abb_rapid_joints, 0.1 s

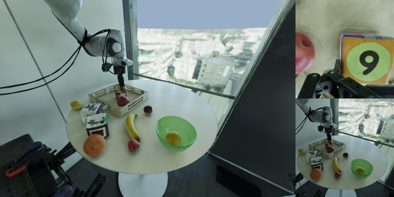R joints 10 42 4 -91 -4 131 53, 678 157 72, -2 0 -100, 58 81 -2, 88. Camera 240 -365 377, 72 48 -50, 57 -82 3
MoveAbsJ [9.5,41.6,4.4,-90.6,-4.4,131.0,52.6], vmax, fine, tool0;
g_MoveTo 88.4;

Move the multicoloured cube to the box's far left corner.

MoveAbsJ [9.5,41.2,4.4,-93.1,-4.4,134.1,52.7], vmax, fine, tool0;
